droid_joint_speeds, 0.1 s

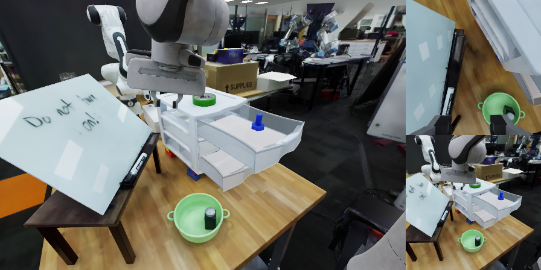R joints -2 2 23 -123 9 133 84, 528 225 373, 10 17 -98, -39 -90 -20, 35. Camera 74 387 536, 74 -45 -50, -54 -84 -3

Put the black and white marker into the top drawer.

[0.14, -0.05, 0.11, -0.10, 0.07, 0.15, 0.51, 0.54]
